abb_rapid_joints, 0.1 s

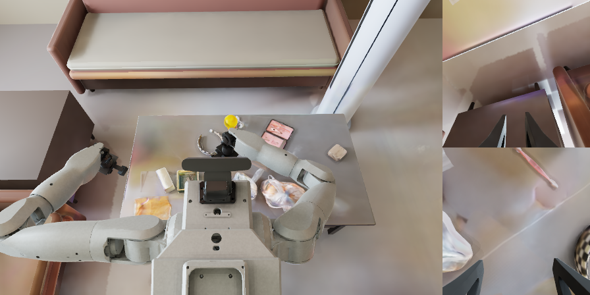R joints -48 -34 70 98 24 -19 85, 497 -22 100, -10 13 -99, 78 63 1, 63. L joints 46 91 -71 -107 -18 -1 64, 422 558 152, 7 15 -99, -92 38 0, 18. Camera -168 -16 1382, 50 1 -86, 0 -100 -1
T_ROB_R: MoveAbsJ [-48.2,-34.0,70.1,97.7,24.0,-18.8,85.1], vmax, fine, tool0;
T_ROB_R: g_MoveTo 63.5;
T_ROB_L: MoveAbsJ [45.6,91.4,-71.2,-106.9,-18.3,-0.6,64.3], vmax, fine, tool0;
T_ROB_L: g_MoveTo 17.6;

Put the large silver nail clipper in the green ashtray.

T_ROB_R: MoveAbsJ [-50.3,-39.6,70.4,95.7,22.6,-9.3,84.2], vmax, fine, tool0;
T_ROB_R: g_MoveTo 64.9;
T_ROB_L: g_MoveTo 17.5;
